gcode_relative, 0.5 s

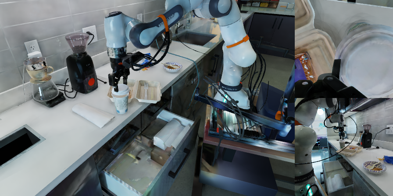R 553 406 151, 0 -1 -100, 16 99 -1, 74. Camera 173 1139 630, 26 -79 -56, -95 -31 0

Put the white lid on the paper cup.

G91 G1 X0.7 Y0.2 Z-7.4 A0.0 B0.0 C0.0 S33.7
